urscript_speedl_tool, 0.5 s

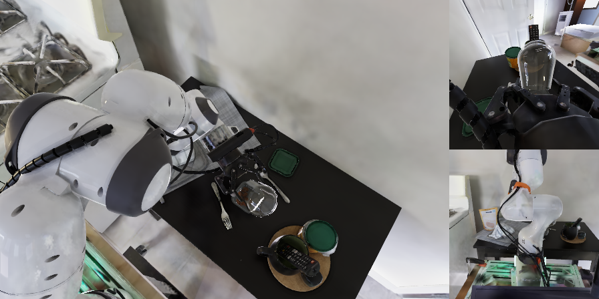R 80 820 275, 56 43 -71, -81 12 -57, 77. Camera 912, 0 89 46, 100 1 0

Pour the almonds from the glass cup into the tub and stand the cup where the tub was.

speedl(in_tool([0.043, -0.040, 0.000, 0.02, 0.00, 0.72]), a=5)
rq_move(141)
